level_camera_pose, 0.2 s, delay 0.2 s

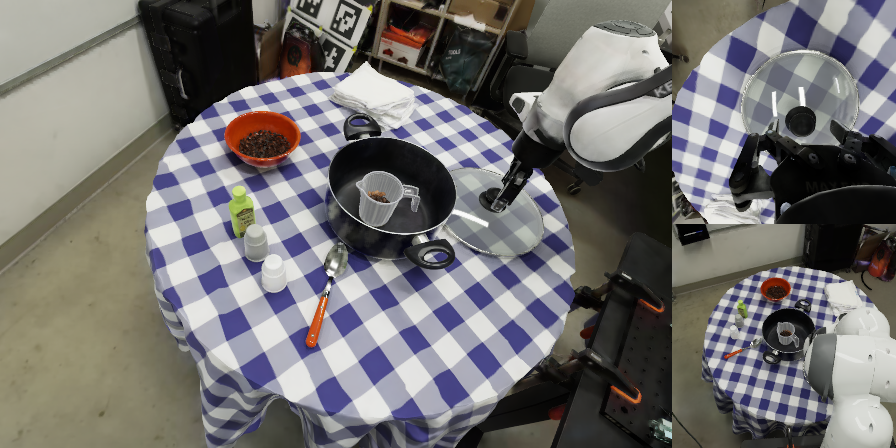R 406 517 479, 1 100 -2, -51 -1 -86, 83. Camera 573, 9 80 59, 99 -11 0
R602629370501600498449499414083

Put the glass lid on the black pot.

R601630371500600500449500414084
